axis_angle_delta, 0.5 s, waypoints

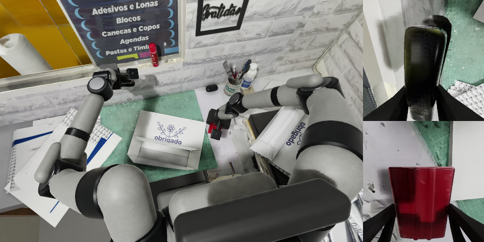R 368 -183 76, 4 3 -100, 51 86 5, 62. L 598 233 267, 46 -3 -89, -88 7 -46, 30. Camera 23 81 953, 42 -10 -90, -24 -97 0

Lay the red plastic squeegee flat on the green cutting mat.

right position: 7.4 5.0 1.8; rotation: 0.11 -0.10 -0.99 32.6; gripper: 5.7
left position: -2.9 4.3 -10.2; rotation: 0.01 0.87 0.50 5.8; gripper: 2.6
